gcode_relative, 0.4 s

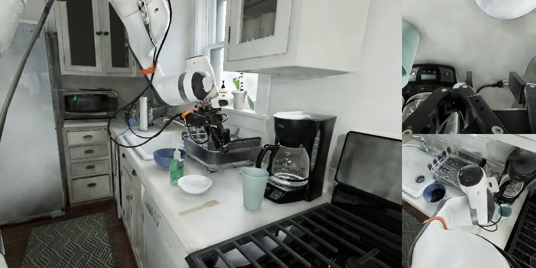R 691 -128 172, 31 -18 -93, 51 86 0, 50. Camera -69 -463 408, 85 48 -22, 50 -87 4

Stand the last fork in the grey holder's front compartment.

G91 G1 X-50.1 Y-13.2 Z-24.8 A4.5 B7.7 C1.8 S49.5
